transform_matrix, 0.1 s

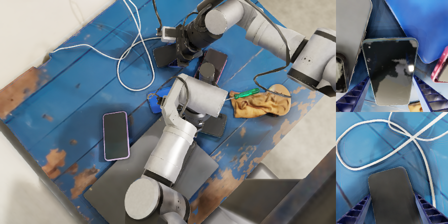R 555 -134 13, 40 47 -79, 75 -66 -1, 80. L 320 -44 23, -2 -7 -100, 49 -87 5, 79. Camera 249 159 907, 17 -16 -97, -69 -72 0
right matrix: 0.528 0.750 0.398 0.555 0.586 -0.661 0.468 -0.134 0.615 -0.014 -0.789 0.013; gripper: 0.080
left matrix: 0.872 0.489 -0.021 0.320 0.487 -0.871 -0.066 -0.044 -0.051 0.048 -0.998 0.023; gripper: 0.079

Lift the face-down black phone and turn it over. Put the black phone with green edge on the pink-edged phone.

right matrix: 0.525 0.750 0.403 0.556 0.575 -0.661 0.481 -0.137 0.627 -0.020 -0.778 0.050; gripper: 0.039
left matrix: 0.891 0.454 -0.018 0.321 0.451 -0.890 -0.071 -0.042 -0.048 0.056 -0.997 0.059; gripper: 0.038
